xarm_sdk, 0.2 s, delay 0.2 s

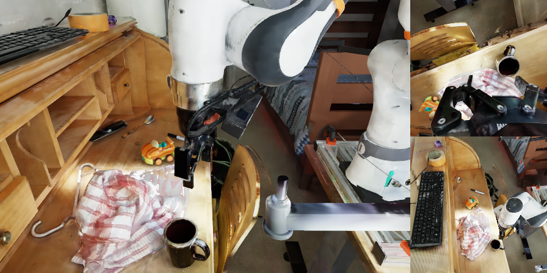R 506 206 195, 1 -7 -100, 34 94 -6, 88. Camera 469 652 532, 4 -87 -48, -100 -5 0
arm.set_servo_cartesian([505.7, 206.1, 195.3, -176.5, 1.8, 160.2])
arm.set_gripper_position(845)

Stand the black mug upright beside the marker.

arm.set_servo_cartesian([538.5, 260.2, 133.1, -179.9, -0.3, 153.3])
